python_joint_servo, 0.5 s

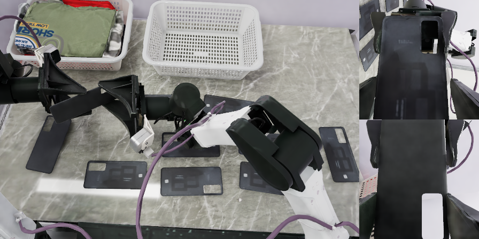R joints 45 136 76 75 -52 -76, 337 181 173, -14 98 17, 4 -17 98, 76. L joints 15 113 81 -77 79 19, 325 230 183, 20 -96 -18, 5 -17 98, 85. Camera 9 12 702, 46 0 -89, 1 -100 0
right.servo_j([0.778, 2.377, 1.326, 1.316, -0.914, -1.330])
right.gripper.move(0.076)
left.servo_j([0.269, 1.974, 1.411, -1.352, 1.380, 0.332])
left.gripper.move(0.085)

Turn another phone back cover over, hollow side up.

right.servo_j([0.779, 2.374, 1.326, 1.318, -0.918, -1.328])
right.gripper.move(0.063)
left.servo_j([0.263, 1.975, 1.416, -1.326, 1.367, 0.318])
left.gripper.move(0.086)
